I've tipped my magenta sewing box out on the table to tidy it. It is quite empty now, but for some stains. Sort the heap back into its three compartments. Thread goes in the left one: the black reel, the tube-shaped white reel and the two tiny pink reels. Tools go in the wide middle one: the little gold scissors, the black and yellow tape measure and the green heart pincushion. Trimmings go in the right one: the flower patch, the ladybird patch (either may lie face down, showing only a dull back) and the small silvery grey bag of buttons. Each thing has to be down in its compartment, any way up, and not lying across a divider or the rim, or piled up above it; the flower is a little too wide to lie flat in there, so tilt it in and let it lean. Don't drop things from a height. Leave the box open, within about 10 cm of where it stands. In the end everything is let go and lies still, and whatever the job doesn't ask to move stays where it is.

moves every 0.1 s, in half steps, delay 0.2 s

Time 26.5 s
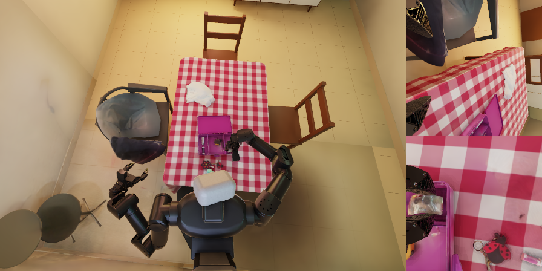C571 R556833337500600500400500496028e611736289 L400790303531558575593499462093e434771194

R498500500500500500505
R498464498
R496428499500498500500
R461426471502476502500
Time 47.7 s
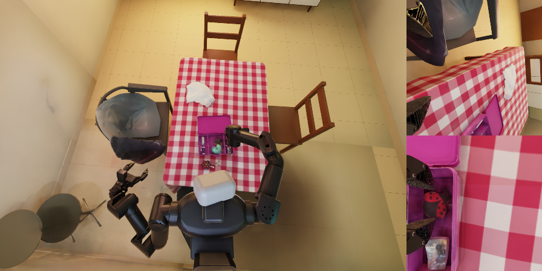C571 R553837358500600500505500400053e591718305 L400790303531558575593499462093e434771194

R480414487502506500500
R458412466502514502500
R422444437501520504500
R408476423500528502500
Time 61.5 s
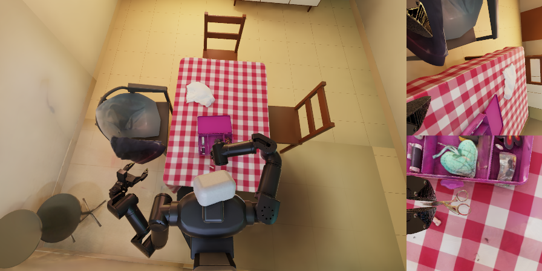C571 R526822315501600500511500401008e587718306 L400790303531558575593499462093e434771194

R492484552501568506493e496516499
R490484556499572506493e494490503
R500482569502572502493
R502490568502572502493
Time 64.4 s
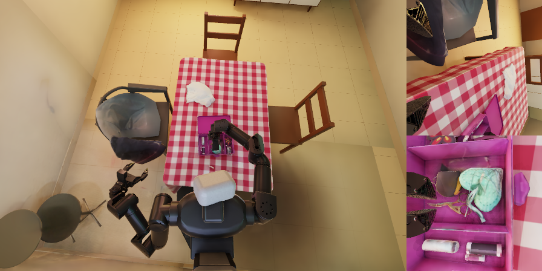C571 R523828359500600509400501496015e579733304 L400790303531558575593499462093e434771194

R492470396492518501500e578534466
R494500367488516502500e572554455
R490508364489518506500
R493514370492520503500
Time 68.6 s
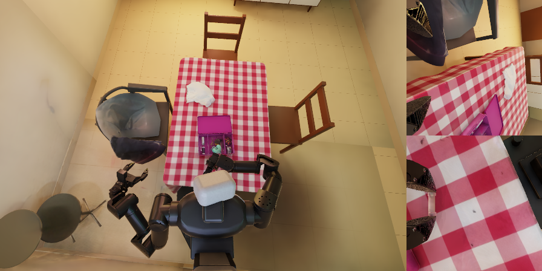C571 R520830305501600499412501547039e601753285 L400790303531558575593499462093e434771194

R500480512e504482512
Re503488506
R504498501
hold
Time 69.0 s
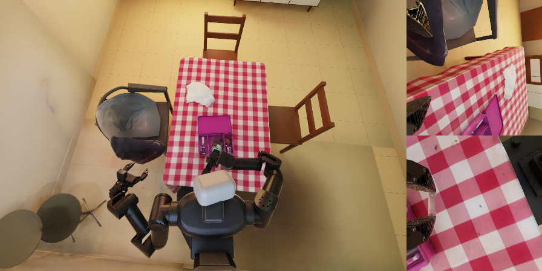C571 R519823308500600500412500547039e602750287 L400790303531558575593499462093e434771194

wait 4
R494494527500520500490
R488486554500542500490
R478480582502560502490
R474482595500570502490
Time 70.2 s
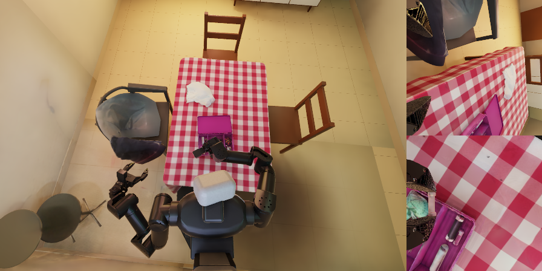C571 R514819334500600500462500592039e584749295 L400790303531558575593499462093e434771194

R476524595500544500490
R480544572500516500490
R495568533498506500490e457506494
R497578505e472516488
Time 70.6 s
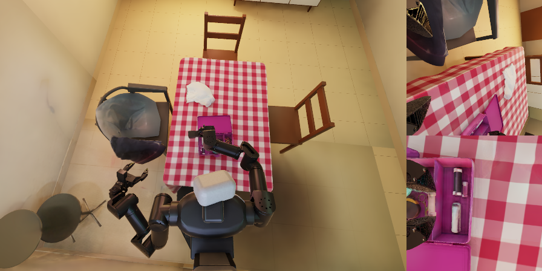C571 R509823354500600501494499600039e567748298 L400790303531558575593499462093e434771194

R501568496
R499554492
R497528496
R497510494
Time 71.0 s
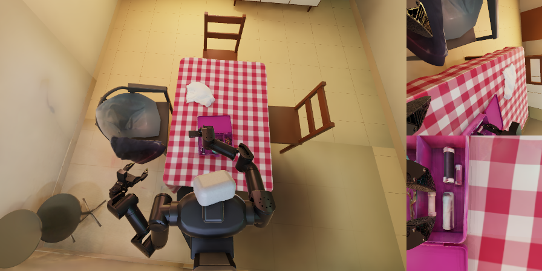C571 R509837355500600501495499600039e561751297 L400790303531558575593499462093e434771194

R495500497
R495500497
hold
hold
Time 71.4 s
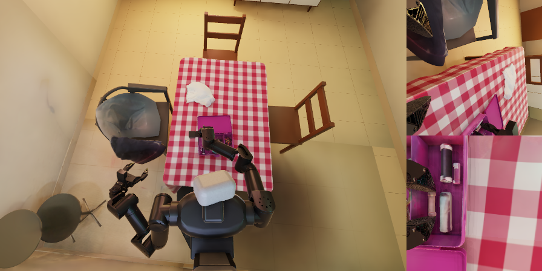C571 R509838355500600500495500600039e560751296 L400790303531558575593499462093e434771194

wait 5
R500500500500500500514
R500500500500500500507
R500468500500500500505
R500436500
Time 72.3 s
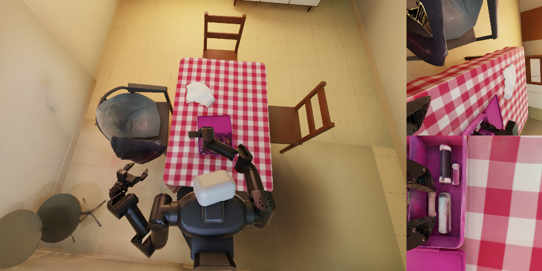C571 R509838355500600500495500600045e561751297 L400790303531558575593499462093e434771194

R517410506504496499500
R534404499504494499500
R578434482504486499500
R611464469502480500500
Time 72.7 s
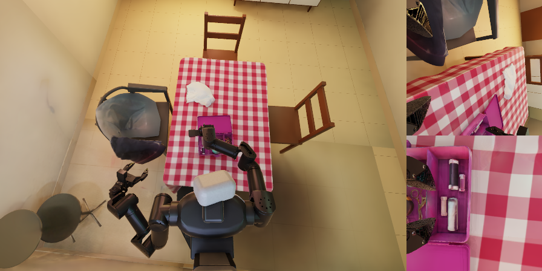C571 R512822353500600499494501600046e571747298 L400790303531558575593499462093e434771194

R633484458500480498500e648476474
R626484453500478500500e642470462
R627482457502478498500
R627482457502480498500
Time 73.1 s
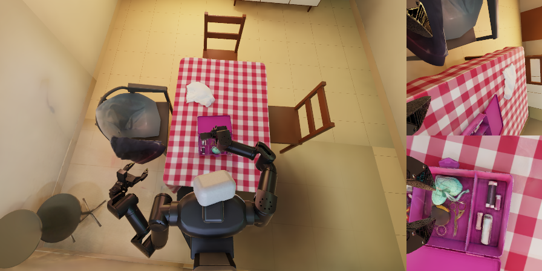C571 R536817345500600500479500598046e597742294 L400790303531558575593499462093e434771194

R626484453500480500500
R627484455500480500500
R629484456500482500500
R627484455500482500500
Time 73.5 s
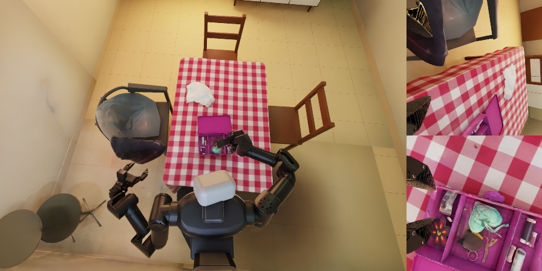C571 R561813336500600501463500593046e620735280 L400790303531558575593499462093e434771194

R615484460500484500500
R602486464500486500500
R569490477500492500500
R542496486500496498500
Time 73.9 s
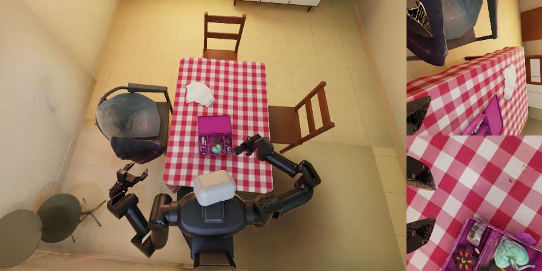C571 R584810328500600501451499587046e634726264 L400790303531558575593499462093e434771194

R515498494
R508500499
hold
hold
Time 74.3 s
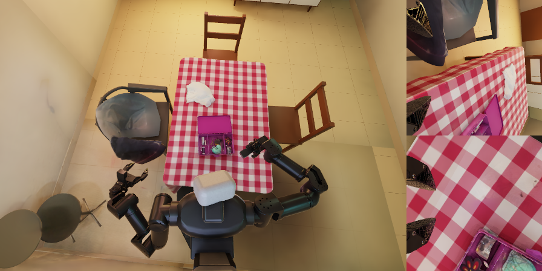C571 R589809326500600500450500586046e637722259 L400790303531558575593499462093e434771194

hold
hold
hold
hold
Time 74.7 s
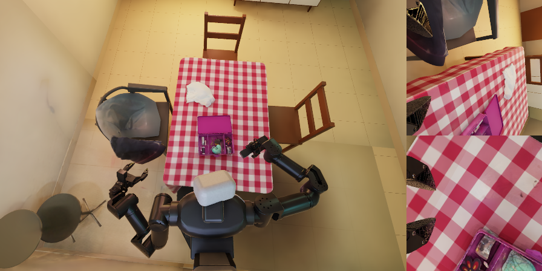C571 R589810326500600500449500586046e637722259 L400790303531558575593499462093e434771194

hold
hold
hold
hold
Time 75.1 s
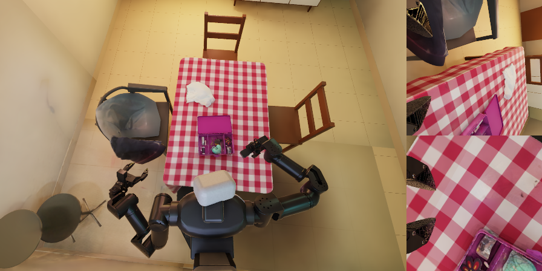C571 R589810326500600500450500586046e638722258 L400790303531558575593499462093e434771194

hold
hold
hold
hold
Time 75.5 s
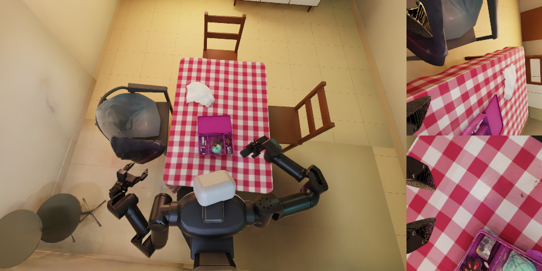C571 R589810326500600500450500586046e638722258 L400790303531558575593499462093e434771194

done
